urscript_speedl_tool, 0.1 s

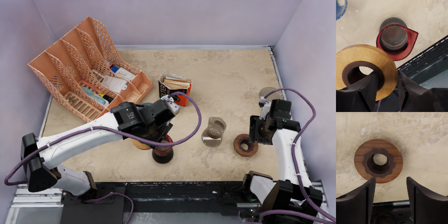R 356 876 358, 5 92 38, 99 0 -12, 51. L -48 776 315, 24 92 31, 80 0 -60, 32. Camera 966, 0 88 48, 100 0 0

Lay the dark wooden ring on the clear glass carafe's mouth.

speedl(in_tool([-0.025, 0.014, 0.018, -0.01, -0.09, 0.04]), a=5) # right
rq_move(115) # right
speedl(in_tool([0.003, -0.004, 0.002, 0.00, 0.00, 0.00]), a=5) # left
rq_move(255) # left
